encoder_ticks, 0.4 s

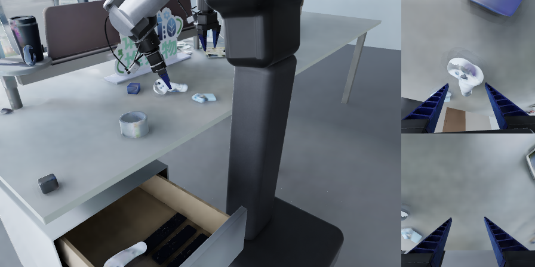R joints -57 -62 55 -95 -76 84 -49, 366 -270 371, 0 -1 -100, 5 -100 1, 71. L joints -54 25 -48 -69 71 83 -3, 339 23 295, -21 -26 -94, 77 -64 1, 81. Camera -506 823 754, 55 -66 -51, -76 -65 0
1398,1340,2673,972,1184,3001,1491,71,1430,2330,1505,1268,2853,2988,2013,81

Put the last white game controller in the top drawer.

1398,1340,2673,972,1184,3001,1491,72,1434,2316,1499,1299,2848,2971,2031,82
